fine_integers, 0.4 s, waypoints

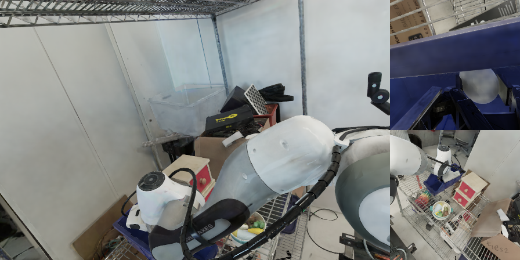R 845 156 29, 31 1 -95, -93 18 -31, 48. Camera 349 346 615, 66 -66 -36, -75 -61 -25
84539,15623,2885,-18408,22105,-2834,4760

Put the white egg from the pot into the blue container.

84635,15096,2612,-18630,22053,-2706,6819
